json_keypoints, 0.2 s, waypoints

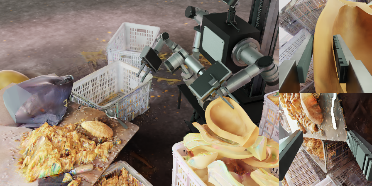R 451 -163 496, 69 47 -56, -57 -13 -81, 46. L 327 591 795, -30 91 -30, 80 7 -59, 20. Camera 1018 1494 1583, -27 -78 -56, -95 32 0
{"right": {"points": [368.4, -218.9, 562.8, 469.6, -158.3, 522.9, 431.8, -166.9, 469.0]}, "left": {"points": [363.0, 481.8, 830.4, 343.1, 592.0, 782.9, 310.9, 589.1, 806.6]}}

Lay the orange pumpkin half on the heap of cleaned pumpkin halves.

{"right": {"points": [368.9, -218.8, 563.8, 470.1, -158.3, 524.0, 432.4, -166.8, 470.2]}, "left": {"points": [361.9, 482.0, 822.0, 334.7, 591.6, 780.3, 318.5, 590.2, 791.9]}}
